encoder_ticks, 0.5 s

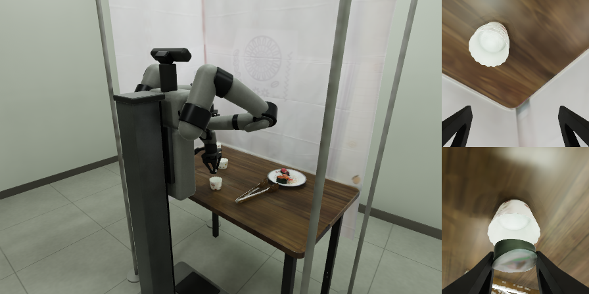R joints -58 22 -100 -132 -18 89 -57, 220 -4 93, 4 -13 -99, 94 35 0, 37. L joints -52 48 -37 -74 -36 -46 -78, 530 308 192, 11 7 -99, -58 82 0, 78. Camera -627 -767 625, 72 61 -34, 65 -76 0
1384,2302,910,546,1847,3066,1394,37,1451,2591,1630,1207,1637,1520,1160,78

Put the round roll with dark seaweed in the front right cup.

1435,2304,897,600,1832,3038,1429,26,1451,2591,1630,1207,1637,1520,1160,79
